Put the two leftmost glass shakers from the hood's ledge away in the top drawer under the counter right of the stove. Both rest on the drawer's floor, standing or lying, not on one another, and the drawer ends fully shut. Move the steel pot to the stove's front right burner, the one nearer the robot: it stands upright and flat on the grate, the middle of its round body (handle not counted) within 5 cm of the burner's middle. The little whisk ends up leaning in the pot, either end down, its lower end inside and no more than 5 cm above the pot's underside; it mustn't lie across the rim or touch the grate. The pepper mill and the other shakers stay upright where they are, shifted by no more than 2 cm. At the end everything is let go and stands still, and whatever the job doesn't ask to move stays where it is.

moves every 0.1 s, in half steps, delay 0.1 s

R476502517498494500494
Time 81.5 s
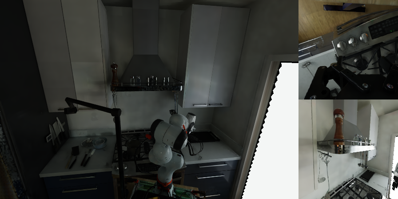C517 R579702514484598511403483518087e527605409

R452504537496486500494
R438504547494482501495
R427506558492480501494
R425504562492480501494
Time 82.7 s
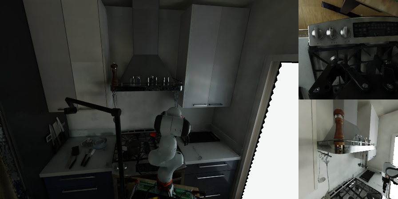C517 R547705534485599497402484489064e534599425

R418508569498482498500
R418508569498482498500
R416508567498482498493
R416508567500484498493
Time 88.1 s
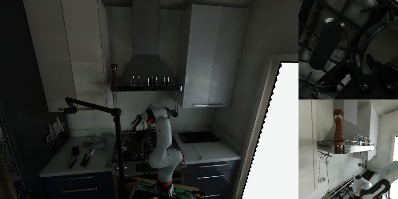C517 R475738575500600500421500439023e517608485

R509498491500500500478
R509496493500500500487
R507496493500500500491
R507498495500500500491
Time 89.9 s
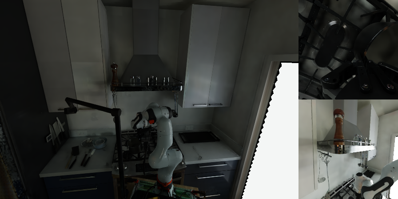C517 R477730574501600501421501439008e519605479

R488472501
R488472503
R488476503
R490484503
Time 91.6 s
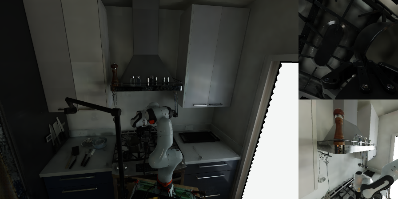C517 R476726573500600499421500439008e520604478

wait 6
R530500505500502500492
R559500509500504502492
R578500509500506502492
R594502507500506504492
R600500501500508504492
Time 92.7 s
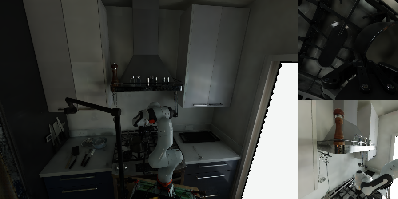C517 R484726576499600499420498441008e522604479

R601498495500508504492
R601494493500506502492
R600492491500506502492
R598492491500506504492
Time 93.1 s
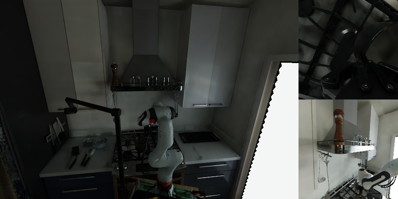C517 R500727579498600498417497444008e525604479

R596492489500508504492
R598492489500508504492
R598492489500508504492
R596492487500506504492
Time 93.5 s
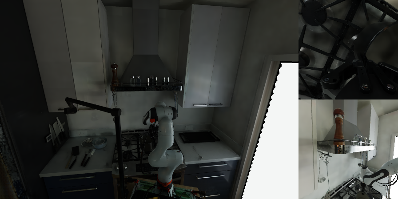C517 R514727581495600497415495447008e528603479

R596494487498506504492
R594494487498506504492
R594494487496508504492
R594494489496508504492
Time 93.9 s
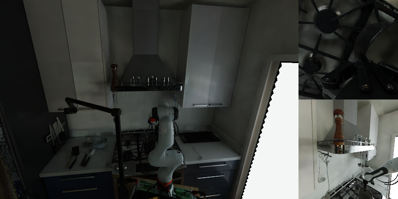C517 R530727582494600498414494450008e531603479

R592494490496508504492
R591494492493506505492
R591496496493506505492
R593498500491506505492
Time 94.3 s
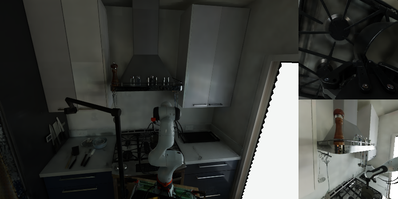C517 R544726582492600499412492453008e535604479

R592502502491508505492
R592504504491508505492
R592504504491506505492
R592508506491506505492
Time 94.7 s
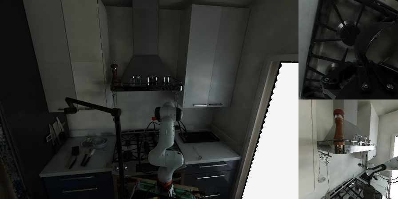C517 R559726583491600498410491457008e538605482

R590510506491506505492
R584512505491506505492
R560512503493504505492
R542522501493504505492
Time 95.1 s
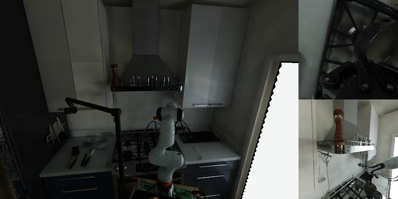C517 R573728584489599497409489460008e541608486

R524530499494502503492
R515536496494502503492
R513534495494502503492
R515530496494502501492
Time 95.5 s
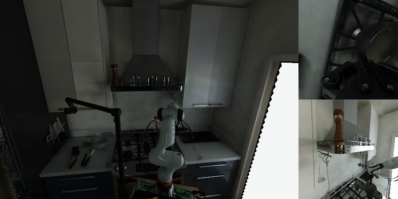C517 R575732585488599496409487461008e543610489

R514520498
R510518497
R506518497
R506518497
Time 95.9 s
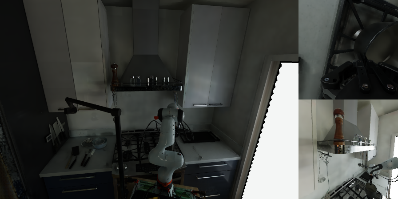C517 R577735585487599495409486461008e544612491

R506518497
R506520499
R506516499500500500532
R504512498500500500532
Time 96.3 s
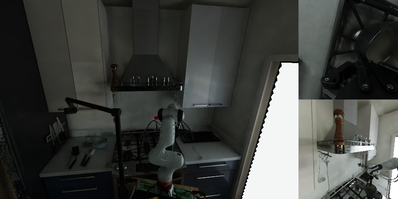C517 R577736585487599495409486461008e544612492

R504512496500500500531
R503516492498500500522
R504520486496500500514
R504520486496502500505
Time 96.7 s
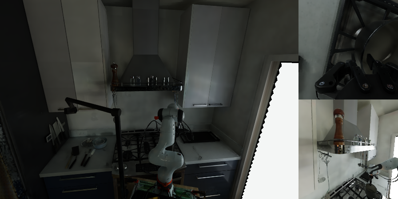C517 R577735586487599496409486461040e544612492

R504518486
R501514490
R500508496
R498502500
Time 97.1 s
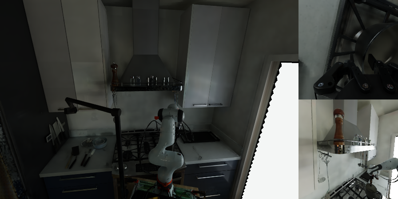C517 R577738584487599494409485462040e545613493

hold
hold
hold
hold
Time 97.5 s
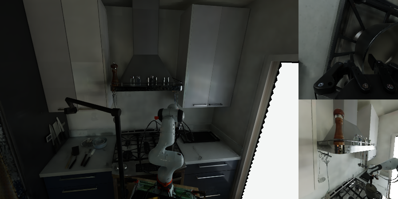C517 R577738584487599494409486462040e544613493

hold
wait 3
R498460498
R498422498
R515396496500502498500
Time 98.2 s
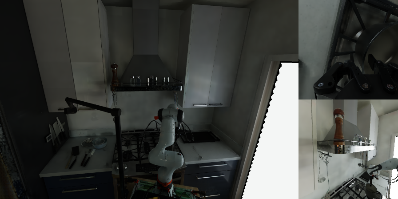C517 R578736585487599496409487462040e544612491

R532384487496506498500
R555426480494510495500
R575474474493512493500
R578514473491512493500
